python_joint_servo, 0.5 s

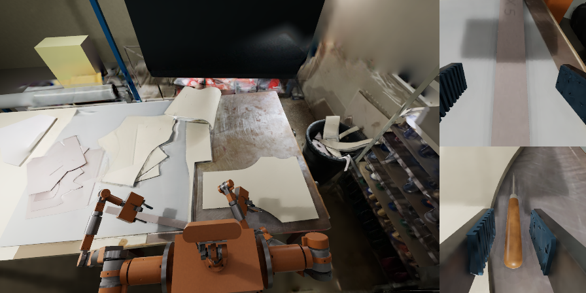R joints 125 -114 -102 -67 -58 126 104, 360 -234 23, -18 -68 -71, -97 26 0, 30. L joints -99 -48 94 -100 -90 104 84, 352 429 77, -20 -68 -71, -96 28 0, 81. Camera -111 -25 1272, 63 -2 -78, -7 -100 -3
right.servo_j([2.181, -1.985, -1.776, -1.162, -1.007, 2.196, 1.814])
right.gripper.move(0.030)
left.servo_j([-1.736, -0.837, 1.643, -1.744, -1.565, 1.819, 1.471])
left.gripper.move(0.081)

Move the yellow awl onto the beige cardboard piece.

right.servo_j([2.164, -1.982, -1.775, -1.149, -0.999, 2.179, 1.836])
right.gripper.move(0.028)
left.servo_j([-1.687, -0.906, 1.683, -1.704, -1.476, 1.753, 1.542])
left.gripper.move(0.071)
